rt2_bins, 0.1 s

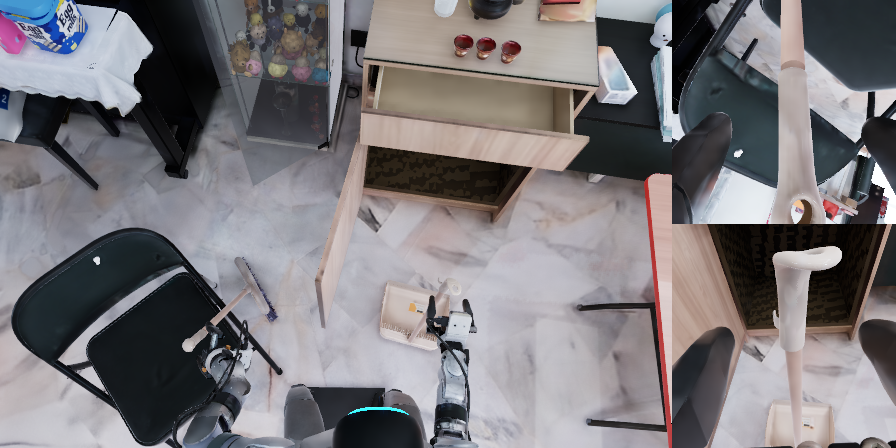R 325 -223 733, 93 -11 -35, -12 -99 -1, 67. L 239 367 687, 47 57 -67, -88 22 -42, 69. Camera 75 39 1869, 37 1 -93, 0 -100 -1

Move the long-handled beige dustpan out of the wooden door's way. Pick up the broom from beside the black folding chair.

0 132 128 126 128 128 128 17 130 130 125 128 128 128 0
